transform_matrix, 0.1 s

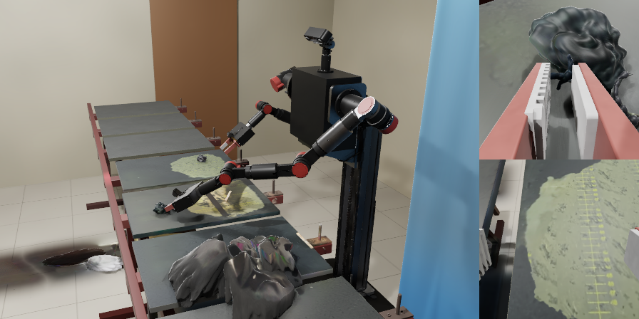R 310 -398 114, 77 1 -63, -1 -100 -3, 70. L 679 4 37, 65 -53 -55, -62 -78 1, 11. Camera 986 1676 856, -32 -88 -34, -94 34 0
right matrix: 0.634 -0.010 0.773 0.310 -0.032 -0.999 0.014 -0.398 0.772 -0.034 -0.634 0.114; gripper: 0.070
left matrix: 0.436 -0.623 0.650 0.679 -0.333 -0.782 -0.526 0.004 0.836 0.013 -0.549 0.037; gripper: 0.011

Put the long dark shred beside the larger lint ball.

right matrix: 0.635 -0.008 0.773 0.310 -0.032 -0.999 0.016 -0.396 0.772 -0.035 -0.635 0.115
left matrix: 0.403 -0.665 0.629 0.679 -0.337 -0.747 -0.573 0.003 0.851 0.019 -0.525 0.025; gripper: 0.000
